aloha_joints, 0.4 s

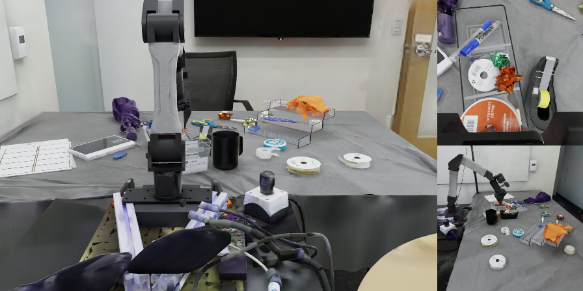R joints 3 105 73 -31 1 -4, 400 17 109, 47 1 -88, 11 -99 4, 39. Camera -841 -113 465, 95 0 -32, 0 -100 0
[0.054, 1.826, 1.271, -0.534, 0.012, -0.066, 0.53]

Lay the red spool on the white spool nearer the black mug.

[0.054, 1.799, 1.267, -0.540, 0.012, -0.065, 0.30]
